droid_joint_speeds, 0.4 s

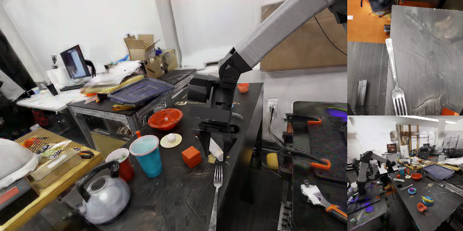R joints 20 116 81 -36 -33 -68, 385 201 81, 6 61 -79, 100 2 9, 48. Camera 229 544 439, 55 -69 -47, -83 -51 -22

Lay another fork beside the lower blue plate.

[0.00, 0.00, -0.01, 0.00, 0.00, 0.00, 0.35]
